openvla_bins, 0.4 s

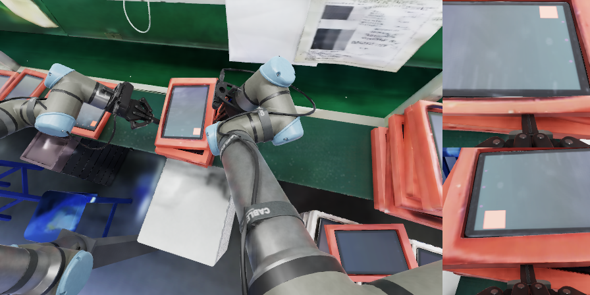R -17 -89 690, -51 26 82, 12 -92 36, 0. L -246 -99 731, 70 33 63, -10 93 -37, 0. Camera 739, -12 -38 -92

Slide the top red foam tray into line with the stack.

129 139 123 129 133 138 0 130 131 127 129 133 138 1
